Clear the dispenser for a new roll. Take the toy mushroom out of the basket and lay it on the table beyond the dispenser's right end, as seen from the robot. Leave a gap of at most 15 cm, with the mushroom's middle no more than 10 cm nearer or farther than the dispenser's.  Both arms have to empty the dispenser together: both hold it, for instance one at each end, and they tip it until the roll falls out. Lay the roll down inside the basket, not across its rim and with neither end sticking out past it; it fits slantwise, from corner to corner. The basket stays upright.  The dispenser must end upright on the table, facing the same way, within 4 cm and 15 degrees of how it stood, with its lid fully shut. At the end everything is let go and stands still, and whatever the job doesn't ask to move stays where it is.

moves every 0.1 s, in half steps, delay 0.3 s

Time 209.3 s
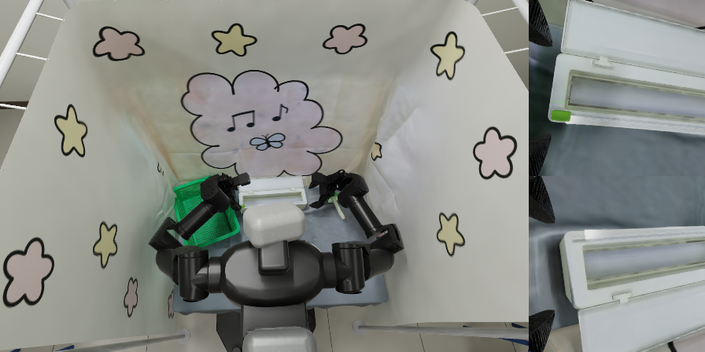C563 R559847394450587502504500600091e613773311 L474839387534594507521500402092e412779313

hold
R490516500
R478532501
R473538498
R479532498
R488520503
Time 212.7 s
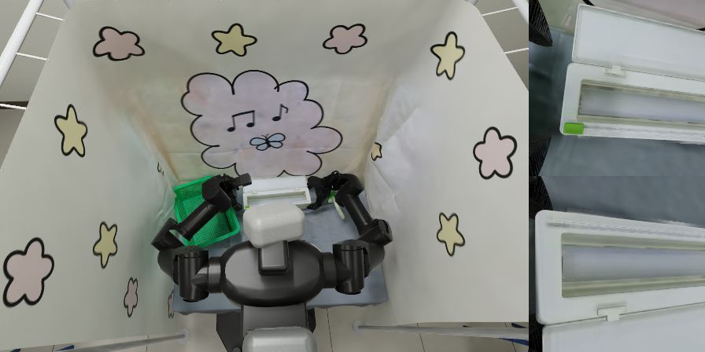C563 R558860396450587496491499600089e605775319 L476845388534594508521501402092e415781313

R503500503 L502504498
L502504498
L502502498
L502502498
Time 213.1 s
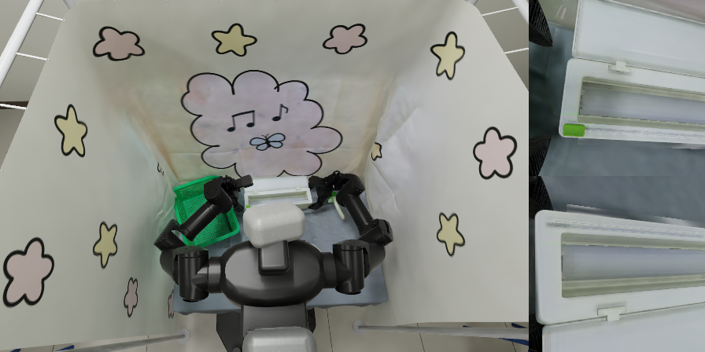C563 R558860396450587496491500600089e606775319 L476847389534594508521501402092e416782312

hold
L504502489
L508502482500498500500
L512520487
L516536497
L514540497
L514534497
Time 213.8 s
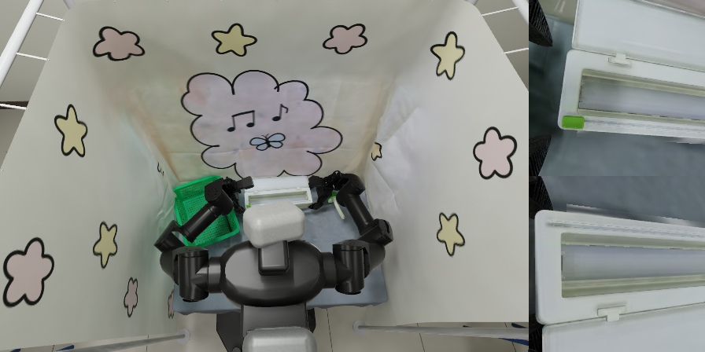C563 R559860396450587496491500600089e606775319 L478848387534594508522501402092e417783311

L507524503
L505514505
L501506512
L501502516
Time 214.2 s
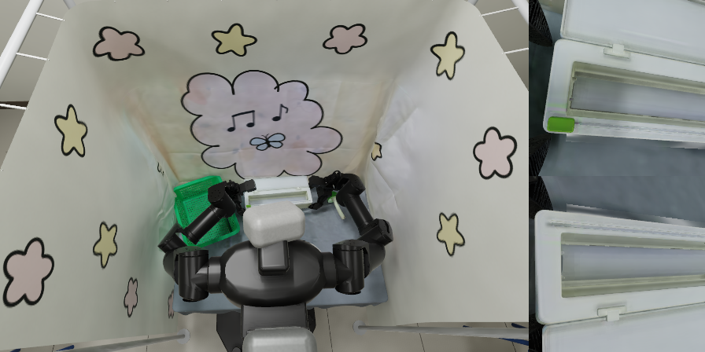C563 R559860396450587496491500600089e606775319 L480855387534594508522501402092e420784311

L501506512
L503510505
L505514503500504500500
L505514503500508500500
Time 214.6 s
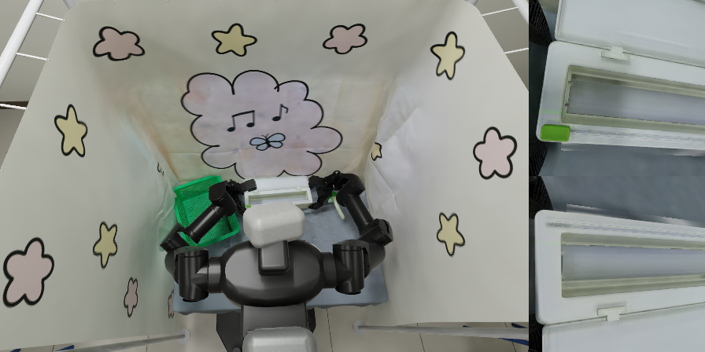C563 R559860396450587496492500600089e606775319 L481857388534594508521500402092e421785312

L502512502500508500500
L503508503
L502508502500506502500
L504506501500510502500
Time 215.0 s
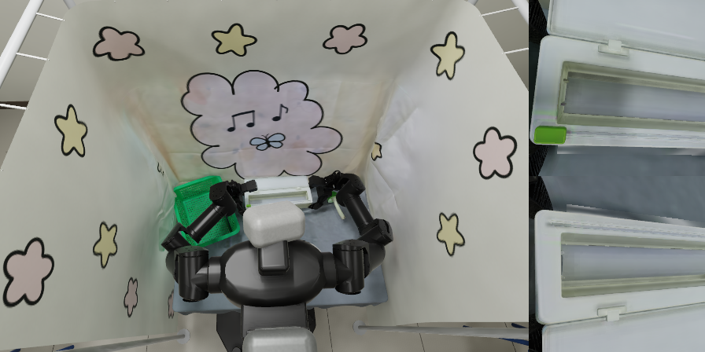C563 R559860396450587496492499600089e606775319 L482860388534594506517500402092e422785312

L502508502500510500500
L500508502500508500500
L498504500500504500472
L498500500500502500472
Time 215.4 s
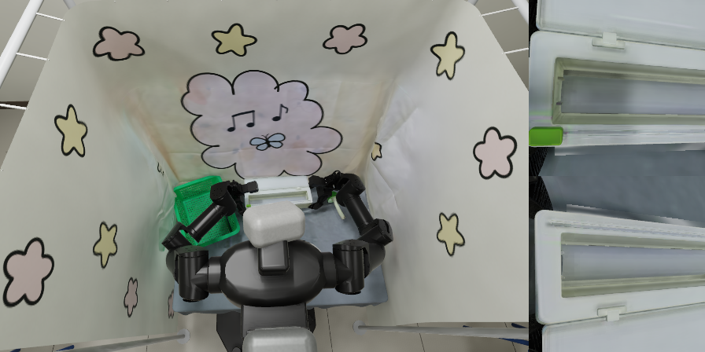C563 R559860396450587496492499600089e606775319 L483861388535594504512500401092e422784313

L498500500500500500476
L498498500500500500476
L498498500500500500476
hold
